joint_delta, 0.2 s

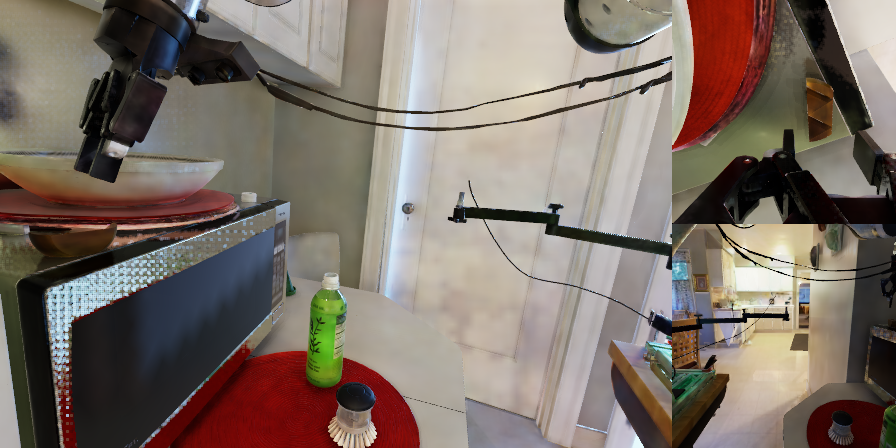R joints 3 45 17 -58 4 115 -56, 785 235 391, 15 31 -94, -92 39 -2, 48. Camera 440 497 428, 31 -93 -21, -94 -33 7

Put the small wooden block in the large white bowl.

R500496499490500507503499
